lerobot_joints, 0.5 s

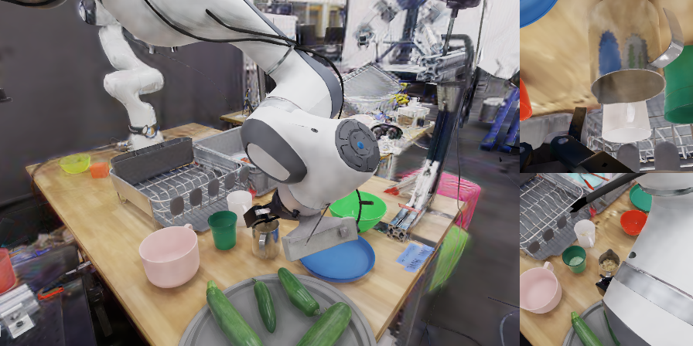R joints 2 36 -29 -110 64 108 -144, 567 -90 132, 12 67 -73, -98 21 3, 89. Camera 245 -522 506, 51 74 -43, 81 -58 -4
{"j1.pos": 2.1, "j2.pos": 36.1, "j3.pos": -29.0, "j4.pos": -110.0, "j5.pos": 64.1, "j6.pos": 107.9, "j7.pos": -144.3, "grip.pos": 100}

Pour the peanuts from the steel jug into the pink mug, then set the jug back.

{"j1.pos": 0.1, "j2.pos": 38.5, "j3.pos": -27.6, "j4.pos": -107.2, "j5.pos": 65.3, "j6.pos": 106.0, "j7.pos": -147.3, "grip.pos": 100}
